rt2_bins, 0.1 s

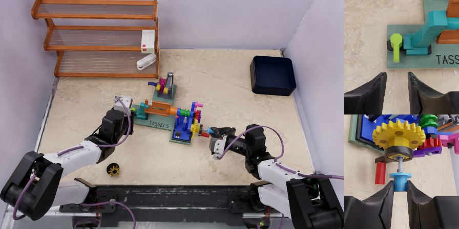R 256 -156 84, 50 81 -32, 67 -13 73, 18. L 312 180 73, 84 -19 -50, -21 -98 1, 32. Camera -154 12 966, 48 -1 -88, 0 -100 1

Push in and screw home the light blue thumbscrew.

0 128 128 128 128 128 128 254 128 128 128 128 128 128 164
